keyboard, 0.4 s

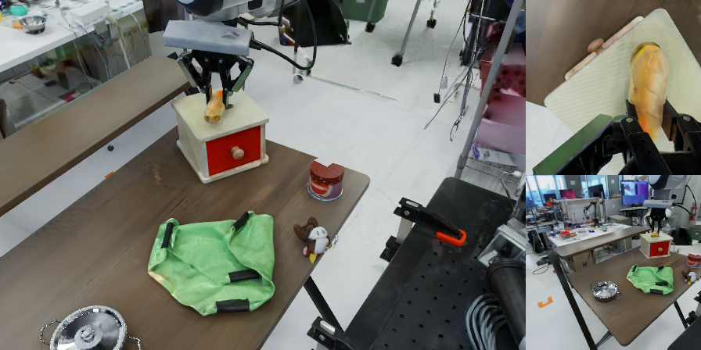R -86 471 781, -3 100 0, -99 -3 15, 27. Camera 610, 0 64 77, 100 0 0

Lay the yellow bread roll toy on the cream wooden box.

> d3 f11 w6 q2 x27
